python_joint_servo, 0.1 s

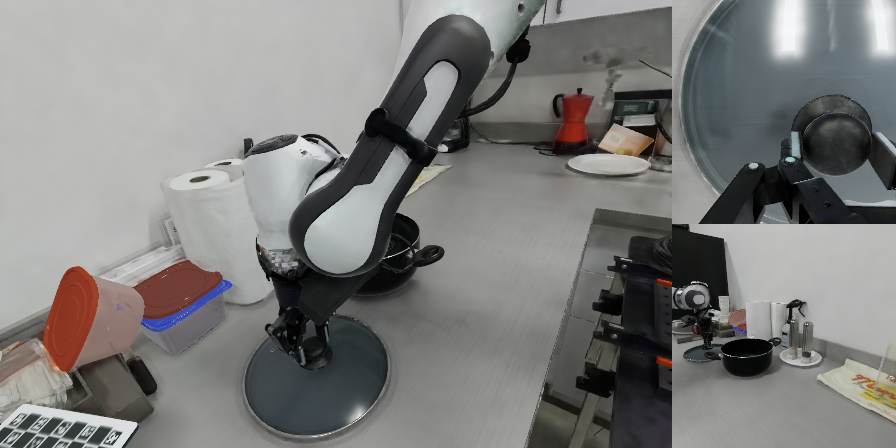R joints 31 47 -1 -97 -1 145 33, 578 336 50, 0 0 -100, 2 100 0, 48. Camera 248 597 473, 61 -66 -44, -77 -63 -12
arm.servo_j([0.543, 0.825, -0.023, -1.700, -0.025, 2.522, 0.575])
arm.gripper.move(0.048)

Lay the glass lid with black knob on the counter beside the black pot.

arm.servo_j([0.539, 0.833, -0.017, -1.698, -0.024, 2.530, 0.572])
arm.gripper.move(0.008)
